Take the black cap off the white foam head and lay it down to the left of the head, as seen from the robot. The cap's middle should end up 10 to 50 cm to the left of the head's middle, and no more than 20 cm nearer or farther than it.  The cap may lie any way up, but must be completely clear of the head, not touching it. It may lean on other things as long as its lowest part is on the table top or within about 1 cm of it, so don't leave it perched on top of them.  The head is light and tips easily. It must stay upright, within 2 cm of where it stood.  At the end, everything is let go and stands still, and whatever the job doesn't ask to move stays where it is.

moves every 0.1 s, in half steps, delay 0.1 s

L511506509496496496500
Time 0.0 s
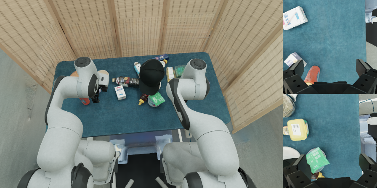C562 R562729367500600504500504400085e562649245 L438730366500600502499502400085e437649246

L520510520493494491500
L544524545484488480500
L562532562479480472500
L573540572475478465489
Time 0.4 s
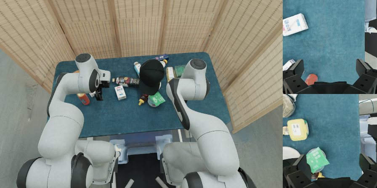C562 R562729367500600504500504400085e562649245 L444734372510599495506495400085e436645257

L573538572475478463489
L572538567474476461482
L572540565472474461491
L570544563472476463482
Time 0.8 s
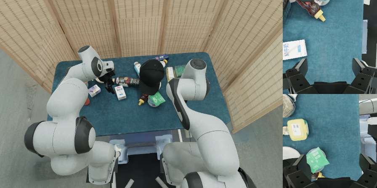C562 R562729367500600504500504400085e562649245 L459743385538590481519472406069e436641285

L567542559474476463490
L561542554474476461482
L557544550474474461490
L554550542474476461492
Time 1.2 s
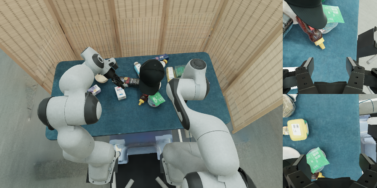C562 R562729367500600504500504400085e562649245 L473752397565571474525448418049e437645310

L553552537476476461500
L543550528477478466500
L536548522479480470500
L525534511488488481500
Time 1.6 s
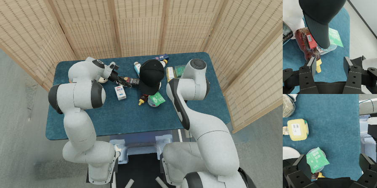C562 R562729367500600504500504400085e562649245 L483763403585547476522428434046e437654327

L516524506493492487500
L506506503496496496500
hold
hold
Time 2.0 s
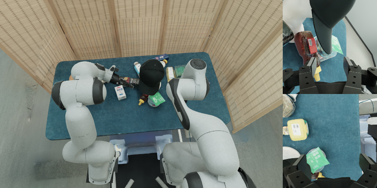C562 R562729367500600504500504400085e562649245 L486768404590539479519423439046e436658333

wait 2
L514510503498502496500
L527520507497504494500
L547532509495508487500
L556536508494508483500
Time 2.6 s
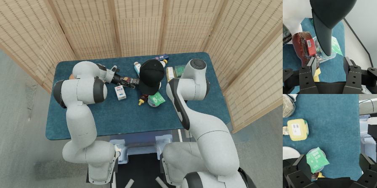C562 R562729367500600504500504400085e562649245 L489770404590536476515421440046e437661336

L560528500492510481500
L559524492492510483500
L554510487491508485500
L546504486493506487500
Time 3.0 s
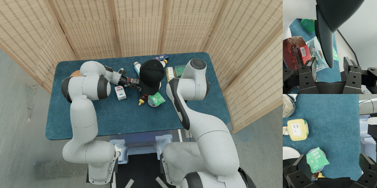C562 R562729367500600504500504400085e562649245 L502775403592522467501417445046e438670345

L527500489497504494500
L517500494
L506500499500498500460
L502500498500498500460
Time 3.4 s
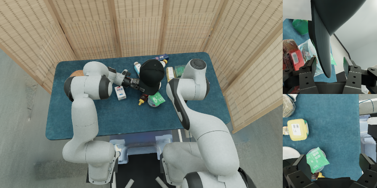C562 R562729367500600504500504400085e562649245 L507775400592518464496415447044e440672347

L500500498500500500460
L500498498500500500467
L500500498500500500476
L500502500500500500485
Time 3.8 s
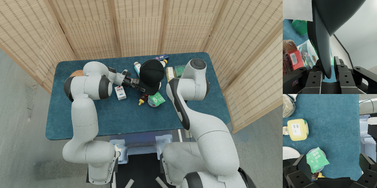C562 R562729367500600504500504400085e562649245 L507775400592517465496415447011e440672347

L500502500500500500494
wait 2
L500492500
L502482500
L504454498
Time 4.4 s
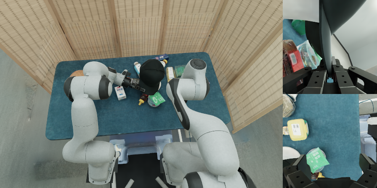C562 R562729367500600504500504400085e562649245 L507774400592517465496415447004e440671346

L509434495
L509420495
L511418495
L511410495
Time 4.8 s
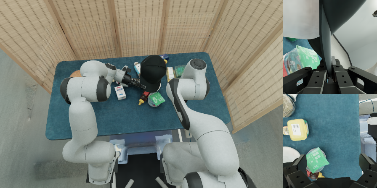C562 R562729367500600504500504400085e562649245 L509761400592518464496416447004e440664339

L511402495
L488402475498498500496
L467408452498496500496
L431452425492490501496
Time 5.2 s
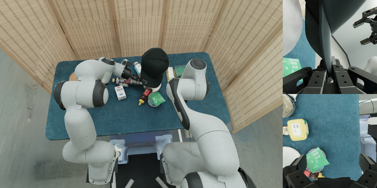C562 R562729367500600504500504400085e562649245 L509741397592518465496415447004e439655328

L412490413488486503496
L407514408483480504496
L410508411481476504496
L414514413479474506496
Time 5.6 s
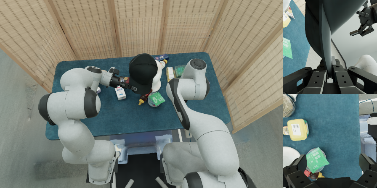C562 R562729367500600504500504400085e562649245 L491739380595517474504410456004e434646311

L414530413477474506496
L427564426477476506496
L438582440479476506496
L462606462481480506496
